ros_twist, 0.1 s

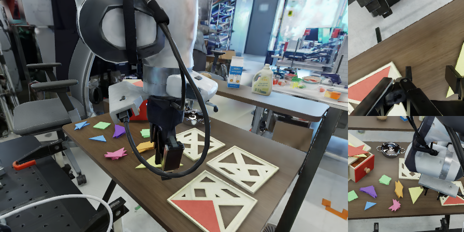R 481 -92 41, -4 0 -100, 44 90 -2, 52. Camera 249 -348 318, 65 64 -41, 71 -70 4

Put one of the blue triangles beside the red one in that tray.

twist: {linear: {x: -0.008, y: 0.175, z: -0.001}, angular: {x: -0.01, y: -0.02, z: 1.60}}
gripper: {position: 0.053}
